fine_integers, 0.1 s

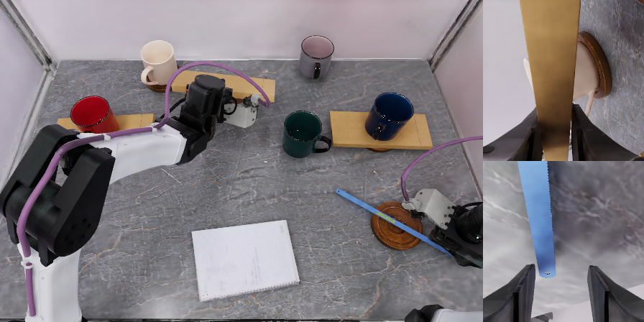R 173 -458 27, 1 -2 -100, 82 -57 2, 37. L 537 101 116, 90 -6 -43, -42 9 -90, 16. Camera 1 -5 718, 49 0 -87, 0 -100 -1
17269,-45849,2653,27631,14517,46,3690,53664,10091,11597,-14297,16176,-9723,1606

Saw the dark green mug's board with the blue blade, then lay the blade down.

16528,-45294,1616,27773,14905,-230,3560,48135,13183,16362,-14652,18246,-8434,0
